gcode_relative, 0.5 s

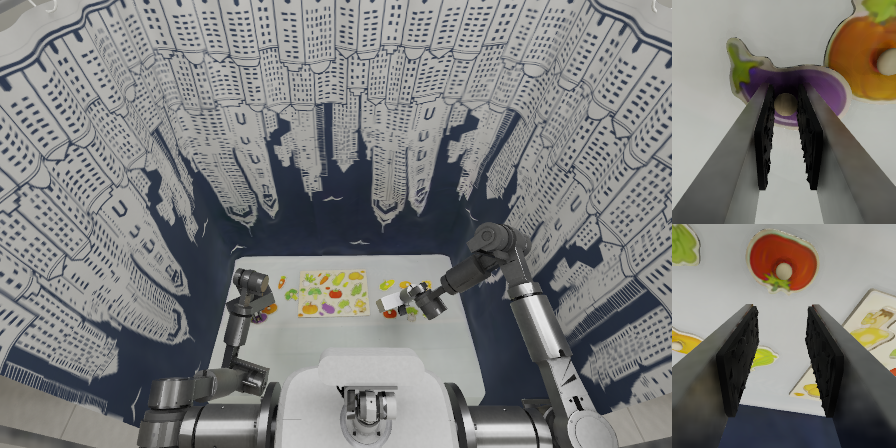R 491 -156 79, 32 12 -94, -35 94 0, 26. L 458 376 19, 0 0 -100, 50 -87 0, 12. Camera -114 46 1277, 65 1 -76, 1 -100 -1

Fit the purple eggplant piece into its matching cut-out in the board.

T1 G91 G1 X0.0 Y0.0 Z0.0 A0.0 B0.0 C0.0 S25.9
T2 G91 G1 X-0.2 Y1.6 Z20.4 A0.0 B0.0 C0.0 S6.9
